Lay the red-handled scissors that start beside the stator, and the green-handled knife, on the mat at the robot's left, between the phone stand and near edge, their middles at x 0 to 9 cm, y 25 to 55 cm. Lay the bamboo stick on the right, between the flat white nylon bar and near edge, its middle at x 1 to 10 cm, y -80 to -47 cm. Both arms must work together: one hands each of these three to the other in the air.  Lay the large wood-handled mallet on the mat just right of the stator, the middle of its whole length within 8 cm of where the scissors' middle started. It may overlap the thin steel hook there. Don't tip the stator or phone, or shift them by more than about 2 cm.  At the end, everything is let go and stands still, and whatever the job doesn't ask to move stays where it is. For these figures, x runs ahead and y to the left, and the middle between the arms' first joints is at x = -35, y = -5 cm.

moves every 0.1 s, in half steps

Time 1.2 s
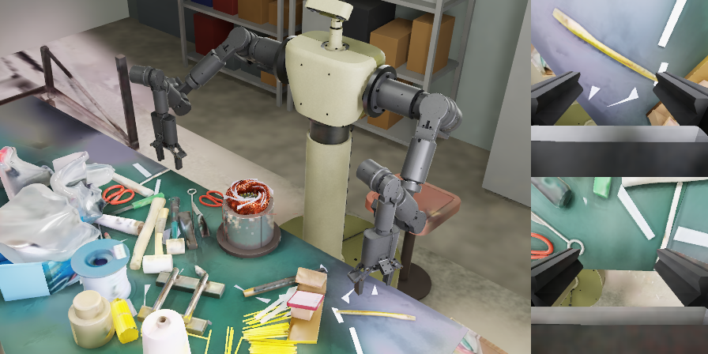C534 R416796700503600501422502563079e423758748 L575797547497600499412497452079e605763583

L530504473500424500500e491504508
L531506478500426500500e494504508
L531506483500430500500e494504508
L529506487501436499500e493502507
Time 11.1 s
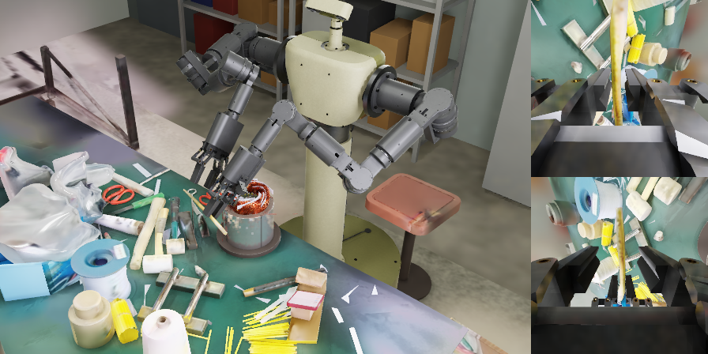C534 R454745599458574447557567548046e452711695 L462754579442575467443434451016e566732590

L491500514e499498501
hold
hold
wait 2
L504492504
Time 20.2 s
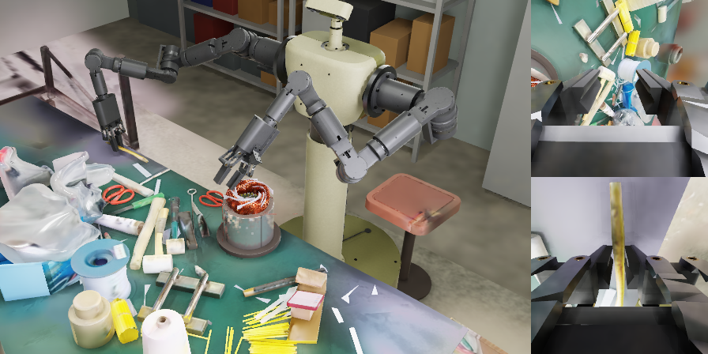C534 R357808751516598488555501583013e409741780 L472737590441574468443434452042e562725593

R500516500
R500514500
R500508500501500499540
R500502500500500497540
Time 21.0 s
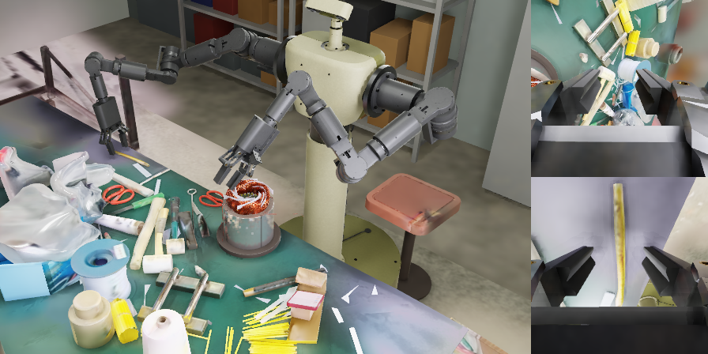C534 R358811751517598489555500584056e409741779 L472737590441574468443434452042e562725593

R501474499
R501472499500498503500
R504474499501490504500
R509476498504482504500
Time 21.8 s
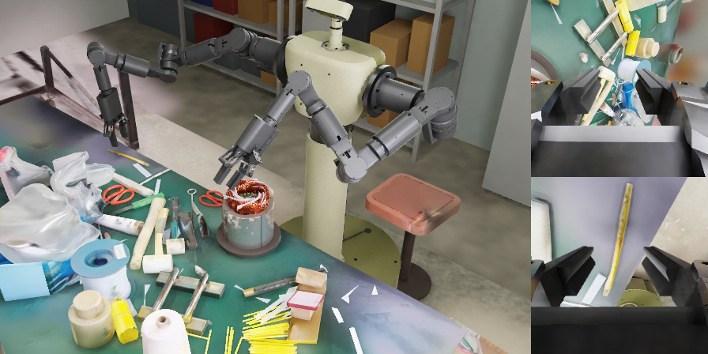C534 R361799749510599499532498595056e409740780 L472737590441574468443434452042e562725593

R514478495507472507500
R514478495507472507500
R513478494508474509500
R516480494510474508500
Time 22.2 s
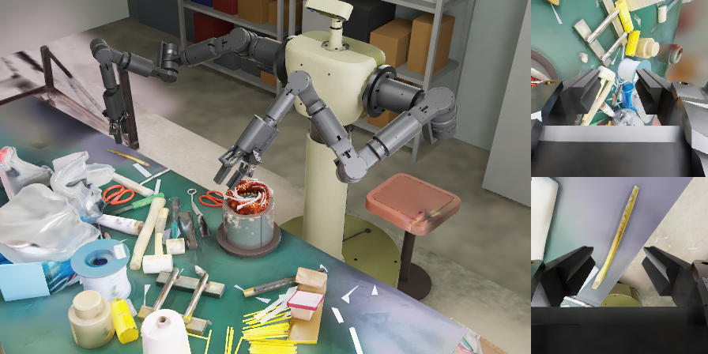C534 R364794748504600507513493599056e409741781 L472737590441574468443434452042e562725593

R516480494507474507500
R514480495505474506500
R507490496504484504500
R503500500
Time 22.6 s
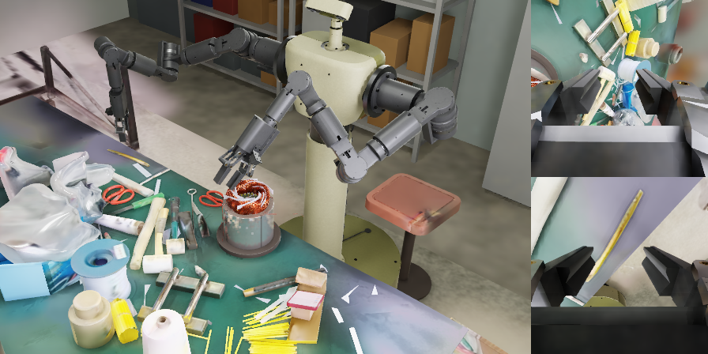C534 R366791748499599511498489599056e409740782 L472737590441574468443434452042e562725593

hold
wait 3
R504508480499496499500e501504489
R513530424496486498500e505518458
R528550354491472502500e510532421
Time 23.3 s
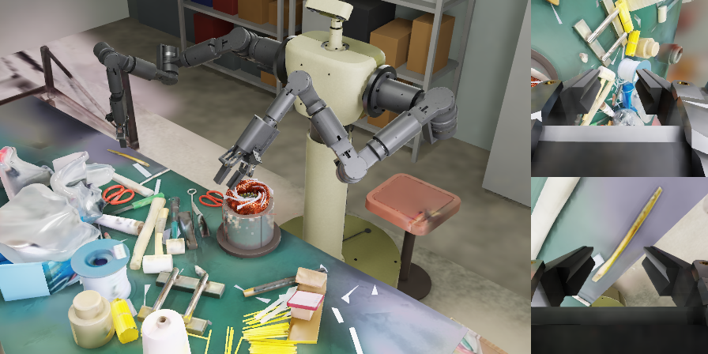C534 R367794741499599510494490599056e409742778 L472737590441574468443434452042e562725593

R548554296488458508500e519536392
R567540257485448511500e527528371
R587518247484444515500e533514366
R596494263482448519500e536502379
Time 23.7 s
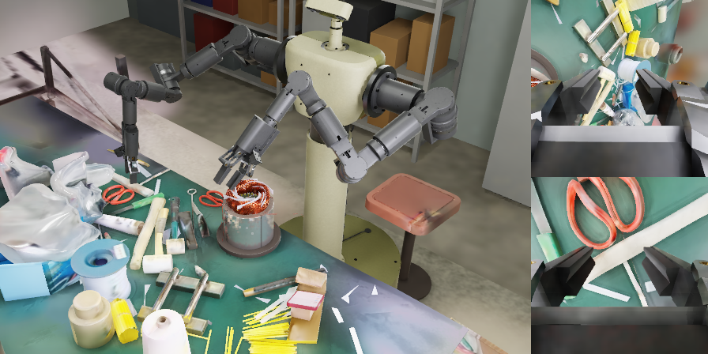C534 R383803687488599496456498590056e415747751 L472737590441574468443434452042e562725593

R588484311485456516500e534494403
R559484386490472509500e522492440
R524492457496490504500e508496476
R505500493
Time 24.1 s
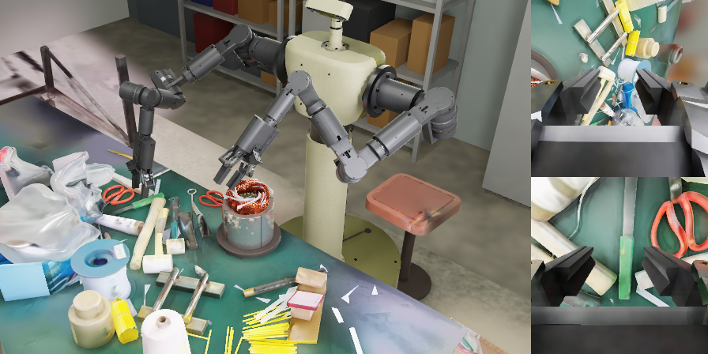C534 R394800666483598487441501581056e419747739 L472737590441574468443434452042e562725593

hold
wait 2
R496506504500502500494
R492514510500502500494
R492520512500502500488
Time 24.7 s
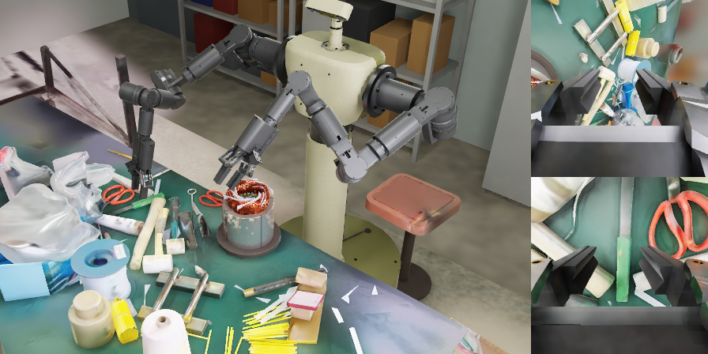C534 R392802667482598487442500581049e419747740 L472737590441574468443434452042e562725593

R492522512500504500493
R494522508500502500494
R497524505
R500524503
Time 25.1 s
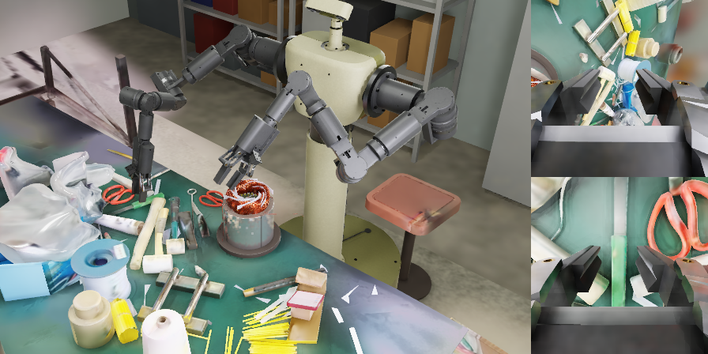C534 R391807668482598487443500582042e420750742 L472737590441574468443434452042e562725593

R501524501
R500522500
R500520500
R500516500
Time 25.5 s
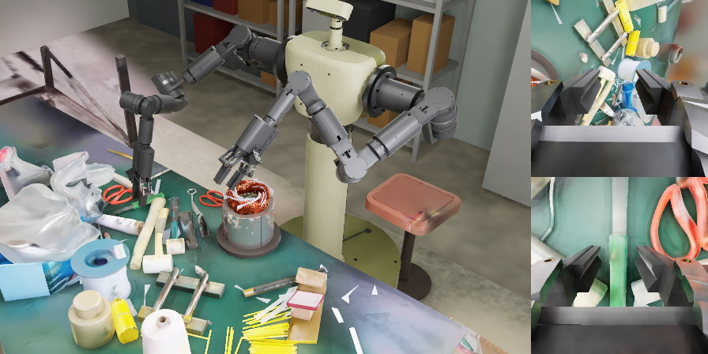C534 R391811668482598487443501582042e420752743 L472737590441574468443434452042e562725593

R500512500
R500506500500502500460
R500502500500502500460
R501500501500500500471
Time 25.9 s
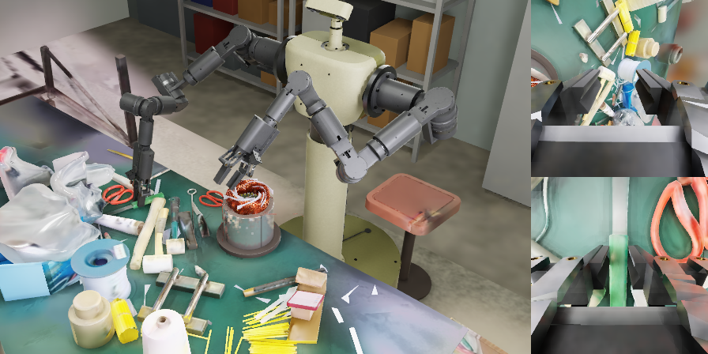C534 R391812669482598487444501583022e421752744 L472737590441574468443434452042e562725593

R501500501501500499479
R500502500501500499479
R499500499500500500479
R504492504
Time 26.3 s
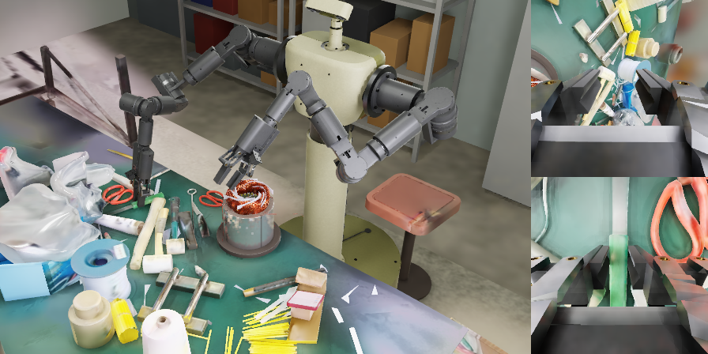C534 R391812669482598487444501583022e421752744 L472737590441574468443434452042e562725593

R511484509
R514480509
R514480509
R512480508
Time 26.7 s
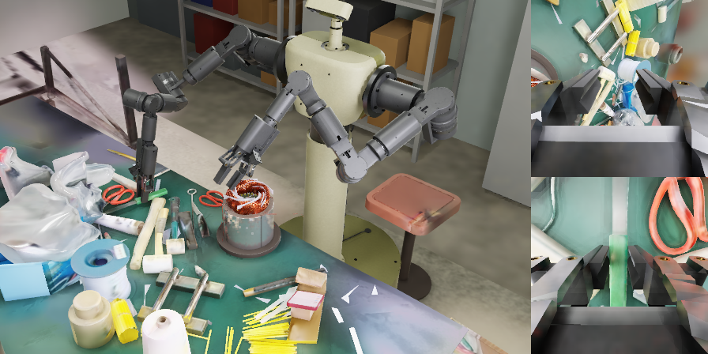C534 R394808671482598488444500583022e420752744 L472737590441574468443434452042e562725593

R514480506
R517480507502500496490
R517480507502502493490
R518480505502502493490
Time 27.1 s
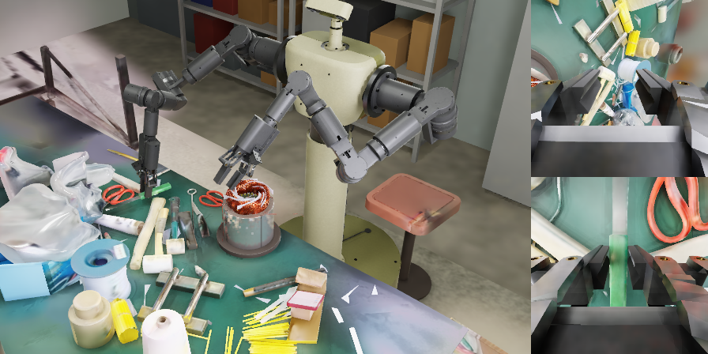C534 R397804673485598489444501583022e419750744 L472737590441574468443434452042e562725593

R518480505503502495490
R517482504503502495490
R517482504502502493490
R518480505502502493490
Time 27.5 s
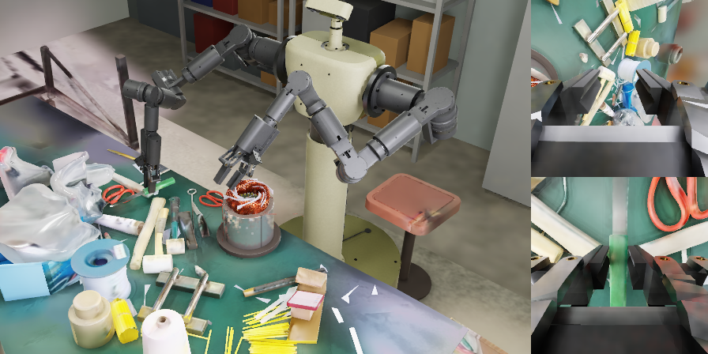C534 R401800674489599491446502584022e419749742 L472737590441574468443434452042e562725593

R518480505502502493490
R520482504502502493490
R520482504502502493490
R518480505502502493490
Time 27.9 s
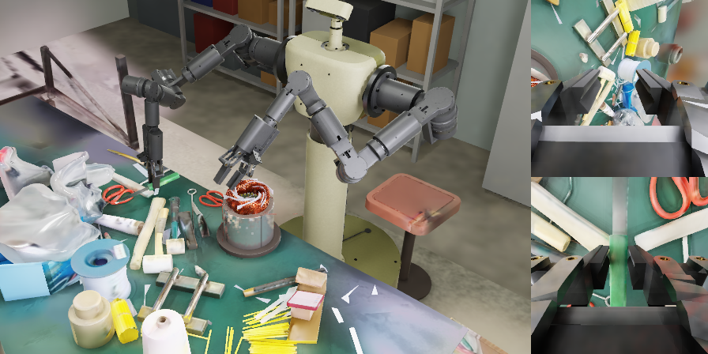C534 R405796675494600492447503585022e419747740 L472737590441574468443434452042e562725593

R517480504502502493490
R518482502503500495490
R517482504503500495490
R510488502
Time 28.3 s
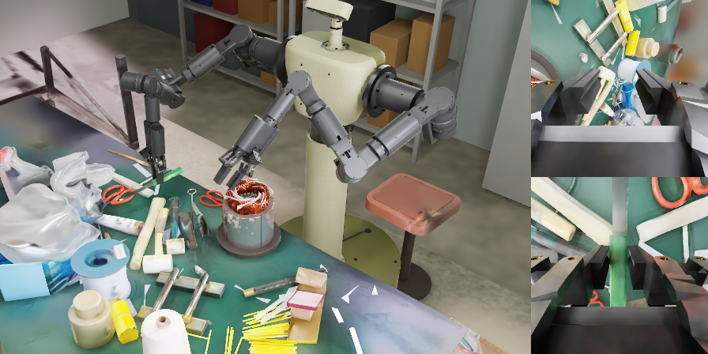C534 R409793676498600494448504585022e419745738 L472737590441574468443434452042e562725593

R503496500
hold
hold
R502500496500502500490e501500499
R503498489499506501490e503498495
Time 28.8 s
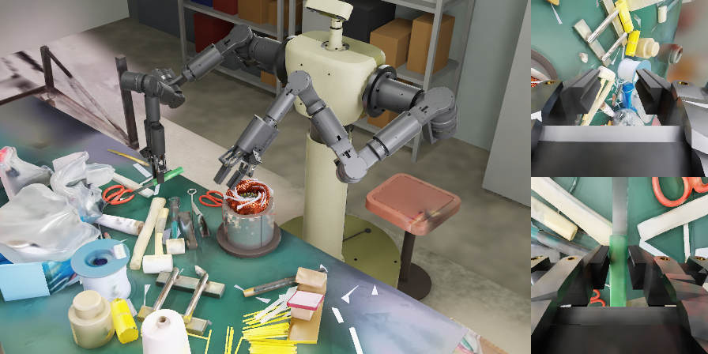C534 R409792675498600494449504586022e419745737 L472737590441574468443434452042e562725593

R505496482497508500490e503498489
R509494471496512501490e507494483
R511490461494518503490e508492476
R514486453494520503490e510488469
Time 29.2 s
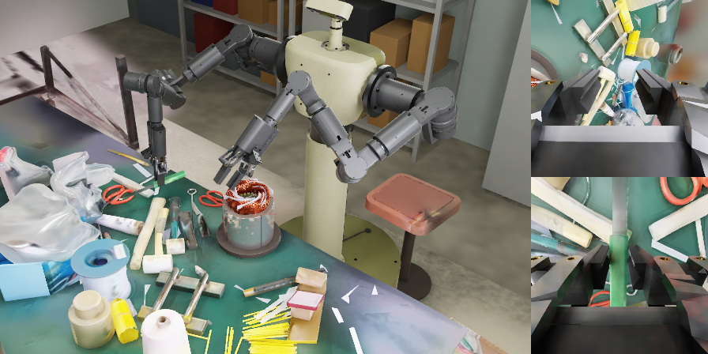C534 R411791670497600491457507590022e420744734 L472737590441574468443434452042e562725593

R517484447494522503490e513486464
R519482440493524504490e515484463
R522478435491528505490e518482460
R526474431488530505490e519480459
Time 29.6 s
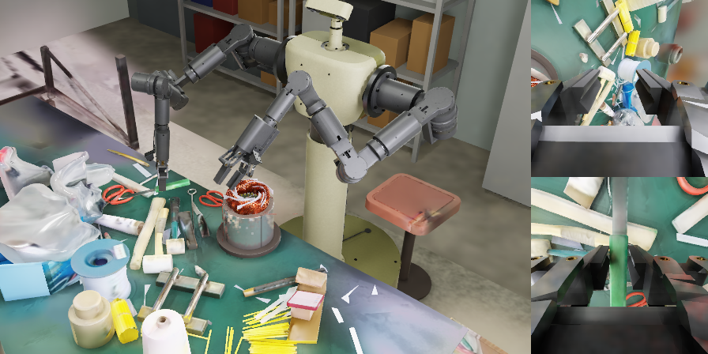C534 R416786655491599486479512597022e424740725 L472737590441574468443434452042e562725593

R528472426486530505490e522478459
R529468425486530505490e525476456
R534466424486532505490e526472455
R537462424483532505490e529470455
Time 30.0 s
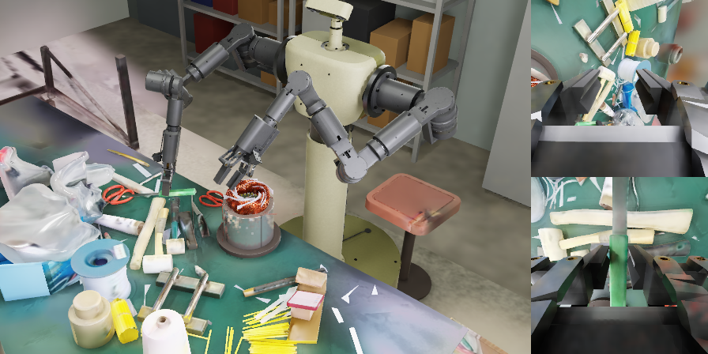C534 R422780639483596478504523597022e429735716 L472737590441574468443434452042e562725593

R537458424481532503490e531470456
R539456424481532503490e532466458
R544454426480530505490e533466459
R542452430477530504490e535468464
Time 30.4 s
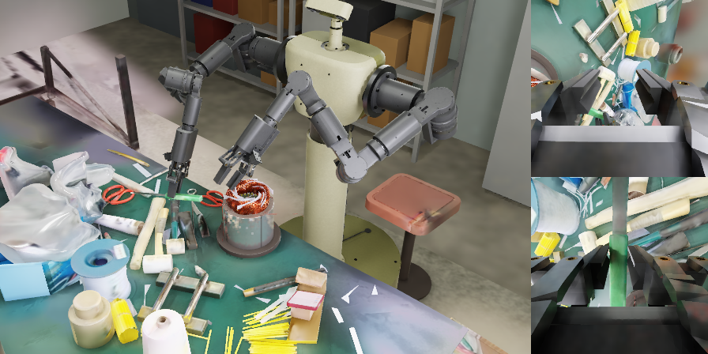C534 R431770623474592469527538588021e436728707 L472737590441574468443434452042e562725593

R542452433476528503490e534468466
R543452437477526502490e536468468
R544452441477524502490e537468469
R543452446477522502490e534470475
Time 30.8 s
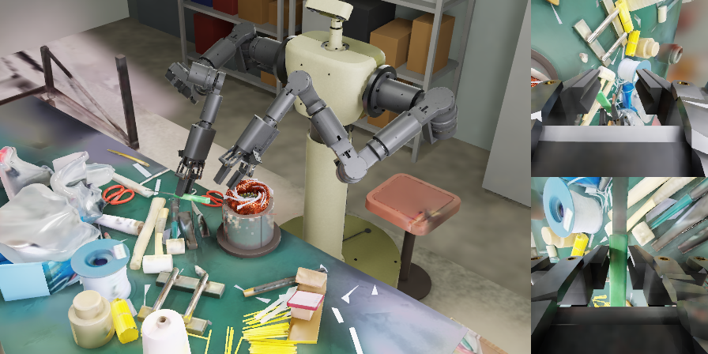C534 R439761611467586460543551575021e443722701 L472737590441574468443434452042e562725593

R539454451476520500490e534472478
R538456455479518500490e531474480
R535462461482516500490e529474482
R532466466482514500490e525480486
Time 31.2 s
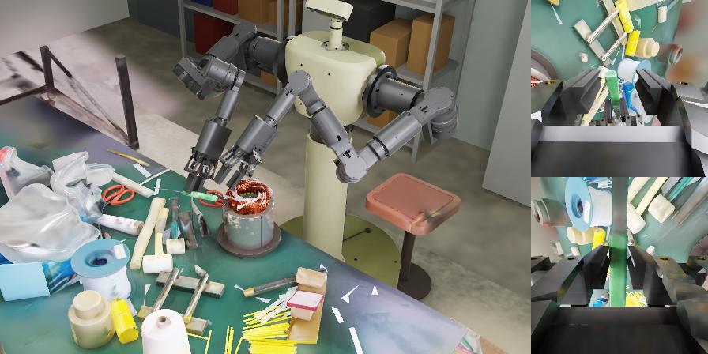C534 R448751601460578451554563556021e450716697 L472737590441574468443434452042e562725593

R527470473483510499490e520484490
R522476480489508499490e516488491
R515482487492506500490e515490492
R509490492e506494497
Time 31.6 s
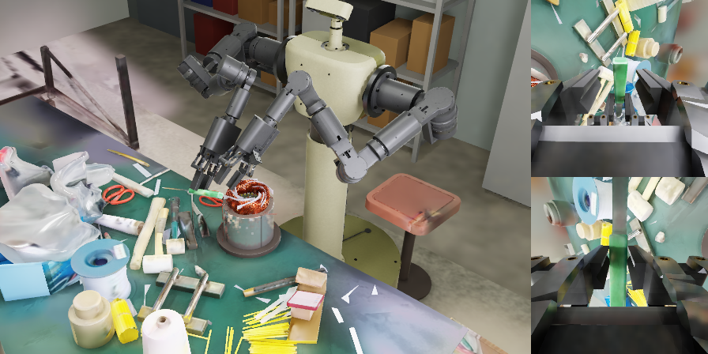C534 R453747597458574447557567548021e454714695 L472737590441574468443434452042e562725593

R503496497e504496499
hold
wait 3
R508494503
R515488508
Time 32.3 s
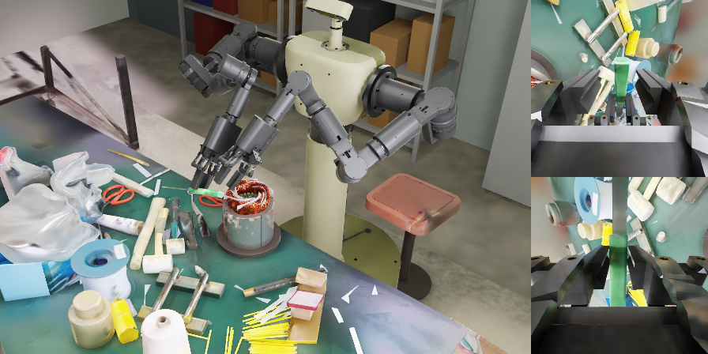C534 R453746597458573447557567548021e454713695 L472737590441574468443434452042e562725593

R519484510
R519482510
R518482508
R516482509
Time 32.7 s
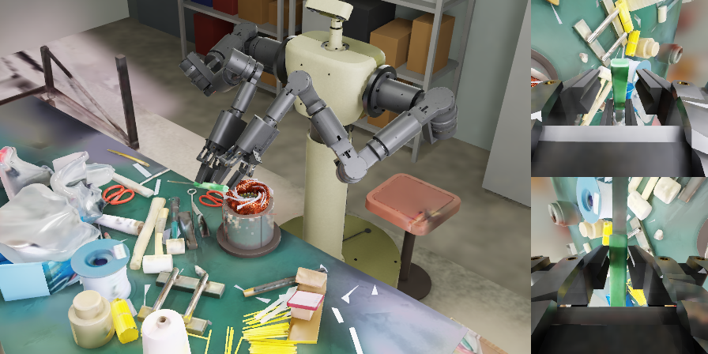C534 R456743599457573447557567548021e455711694 L472737590441574468443434452042e562725593

R516480509
R515480508
R510490505
hold
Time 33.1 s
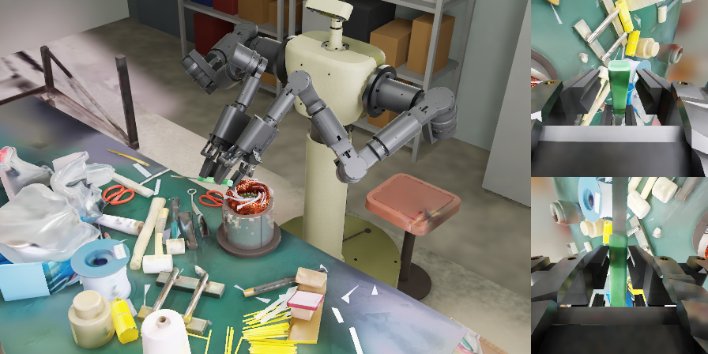C534 R459739601457573447557567547021e457709693 L472737590441574468443434452042e562725593

hold
hold
L500500500500500500460
L500500500500500500460
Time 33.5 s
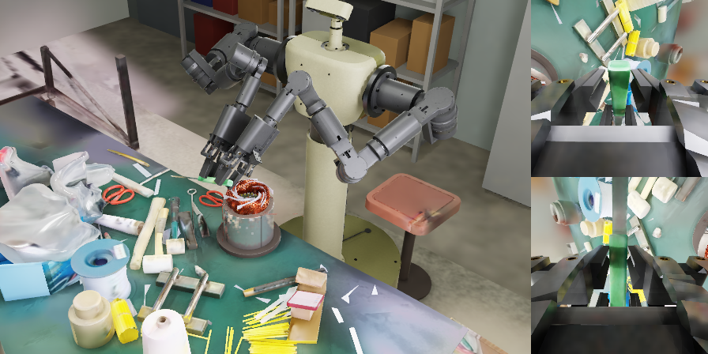C534 R459739601457573447557567547021e457709693 L472737590441574468443434452031e562725593

L500500500500500500469
L500500500500500500479
L500500500500500500479
L500500500500500500479
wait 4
R500500500500500500519
R500500500500500500519
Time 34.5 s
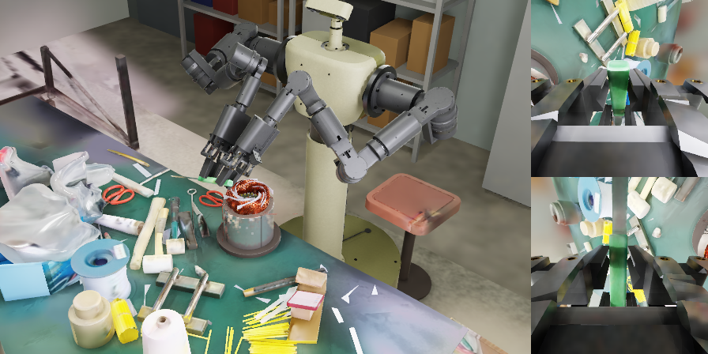C534 R459739601457573447557567548028e457709693 L472737590441574468443434452021e562725593

R500498500500500500518
R500498500500500500506
R504492504
R509486510
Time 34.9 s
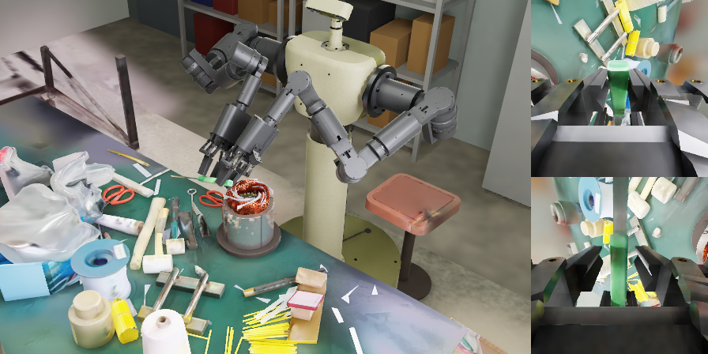C534 R460738601457573447557567547039e457709693 L472737590441574468443434452021e562725593

R511482512
R509480513
R504480513
R498480513
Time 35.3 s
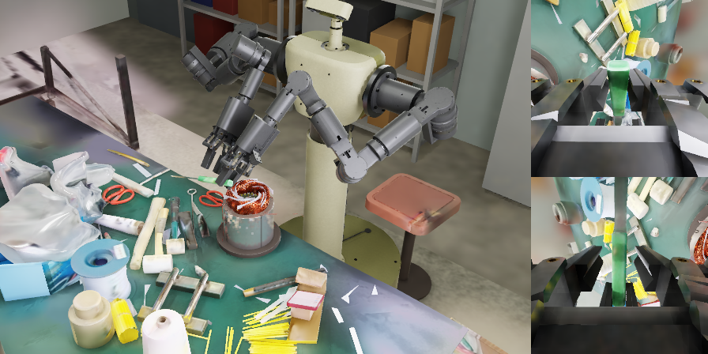C534 R462734604457573447557567548039e457707693 L472737590441574468443434452021e562725593

R492480512
R488480514
R489480515500500500494
R491480514500500500494
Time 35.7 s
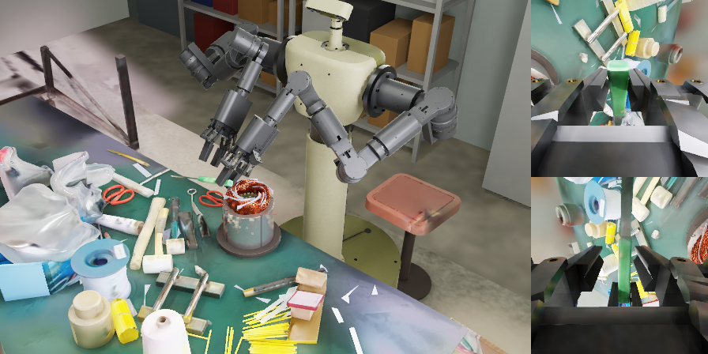C534 R460730607457573447557567547035e455705694 L472737590441574468443434452021e562725593

R489480512500500500493
R489482512
R494490505e500502500
hold
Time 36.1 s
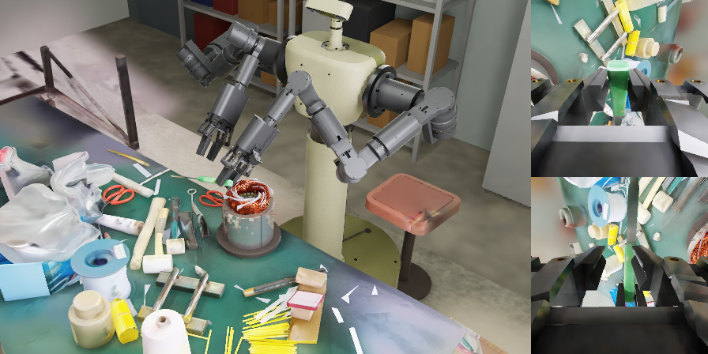C534 R458727609457573447557568547031e454703695 L472737590441574468443434452021e562725593

hold
hold
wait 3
L504502496e501502499
L512510484504496499490e507508493
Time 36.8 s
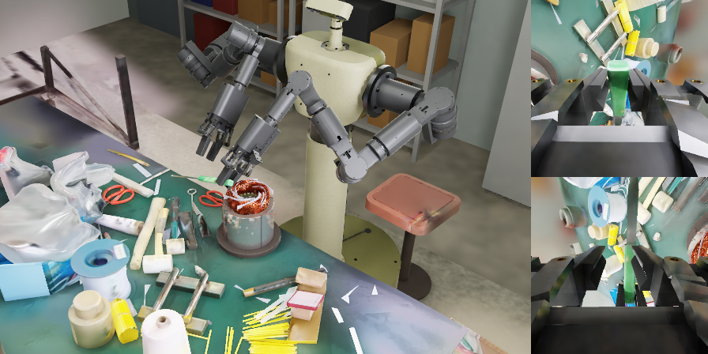C534 R458727609457573447557568547031e454704695 L472736589441574468443434452021e562726592

L523522466510494496490e513516488
L537530451516492494490e521524481
L551540438519488494490e528530477
L565548426522486494490e538538474
